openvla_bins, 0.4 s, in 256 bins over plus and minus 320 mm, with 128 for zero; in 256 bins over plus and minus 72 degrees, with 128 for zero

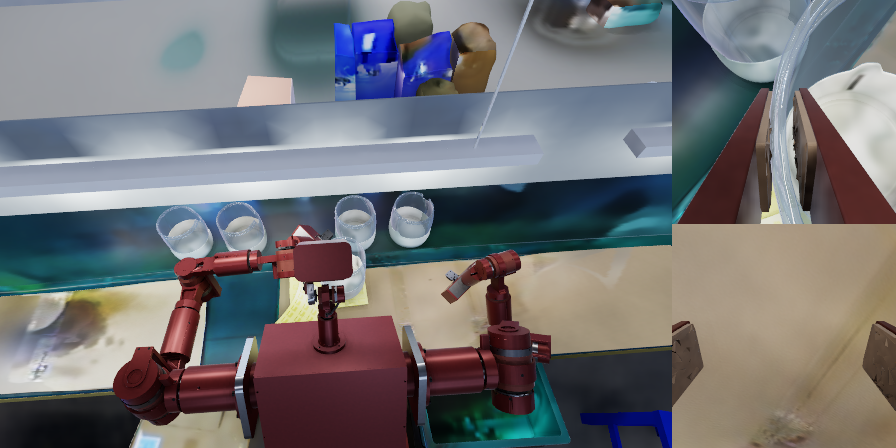R 405 220 1268, 1 34 94, 75 -63 22, 74. L -22 70 1265, 41 6 91, 69 63 -35, 7. Camera 1280, -2 -57 -82

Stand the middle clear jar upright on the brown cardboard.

128 128 128 128 128 128 255 161 177 97 129 157 168 0
